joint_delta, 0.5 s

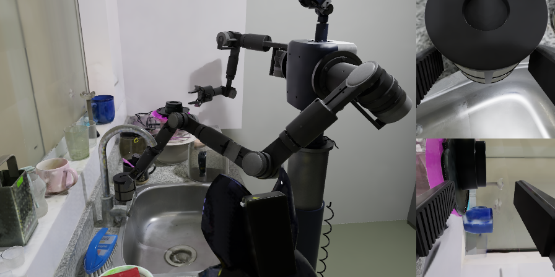R joints 5 39 -92 -83 -103 94 100, 460 -512 438, 61 79 5, -4 -4 100, 51. L joints -131 -100 141 -67 -9 69 -27, 724 56 241, 53 -25 -81, -43 -90 -1, 71. Camera 545 1217 839, -10 -93 -34, -99 10 0

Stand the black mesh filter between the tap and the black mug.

R500500500500500500500502 L461486488588477448512482
